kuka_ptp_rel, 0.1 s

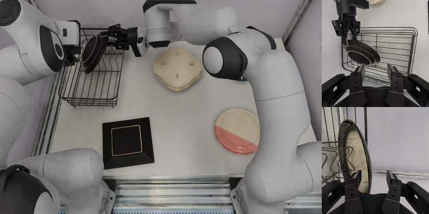R joints 16 57 24 -76 92 133 90, 631 273 181, 6 99 -16, 1 16 99, 48. L joints 12 -40 -8 -160 -18 144 63, 423 323 336, 44 -7 -89, -90 -1 -44, 42. Camera -154 5 973, 48 3 -87, -1 -100 -4

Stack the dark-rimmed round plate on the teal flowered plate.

R: PTP_REL {A1 -0.07, A2 -0.21, A3 0.08, A4 -0.12, A5 0.11, A6 -0.01, A7 0.03}
R: GRIP(47.7)
L: GRIP(41.7)
